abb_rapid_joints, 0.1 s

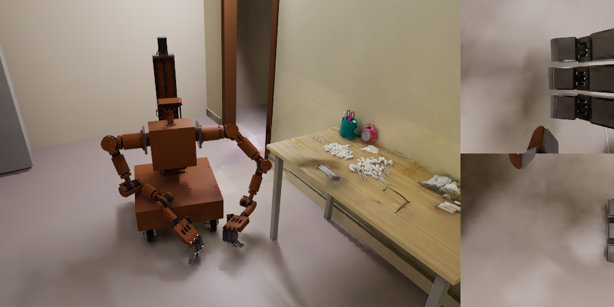R joints 113 -107 -119 -61 -164 -39 156, 381 4 -641, -58 -38 -72, -82 23 53, 114, tips -128 -30 148, -227 -162 108, -204 -194 102, -176 -221 95. L joints -119 -53 4 62 126 -55 15, 461 304 -654, -1 14 -99, 100 2 -1, 24, tips -136 66 122, -121 93 121, -96 119 121, -73 143 109. Torso joints 13. Base. Camera 2227 -138 987, -86 21 -47, 24 97 0
T_ROB_R: MoveAbsJ [113.2,-106.7,-119.1,-60.8,-164.1,-39.5,156.0], vmax, fine, tool0;
T_ROB_R: g_MoveTo 114.0;
T_ROB_R: Set_thumb [-128.1,-29.7,147.5];
T_ROB_R: Set_index [-226.7,-161.8,108.0];
T_ROB_R: Set_middle [-204.0,-193.7,102.4];
T_ROB_R: Set_ring [-176.1,-220.9,95.0];
T_ROB_L: MoveAbsJ [-118.6,-52.5,4.1,62.0,126.1,-55.3,14.6], vmax, fine, tool0;
T_ROB_L: g_MoveTo 23.6;
T_ROB_L: Set_thumb [-135.7,66.2,121.9];
T_ROB_L: Set_index [-120.7,93.2,120.7];
T_ROB_L: Set_middle [-96.4,118.8,120.7];
T_ROB_L: Set_ring [-72.6,142.7,109.5];
Set_torso [12.7];
Set_base [0.0,0.0,0.0];

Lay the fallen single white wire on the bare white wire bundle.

T_ROB_R: MoveAbsJ [115.1,-104.3,-120.4,-61.5,-157.2,-42.1,151.9], vmax, fine, tool0;
T_ROB_R: Set_thumb [-128.0,-29.7,147.5];
T_ROB_R: Set_index [-226.9,-161.9,107.8];
T_ROB_R: Set_middle [-204.1,-193.5,101.3];
T_ROB_R: Set_ring [-176.3,-221.1,94.9];
T_ROB_L: g_MoveTo 22.6;
T_ROB_L: Set_thumb [-135.5,66.1,122.1];
T_ROB_L: Set_index [-121.0,93.5,120.8];
T_ROB_L: Set_middle [-96.7,119.1,120.7];
T_ROB_L: Set_ring [-72.7,142.8,109.5];
Set_base [0.1,0.0,0.0];
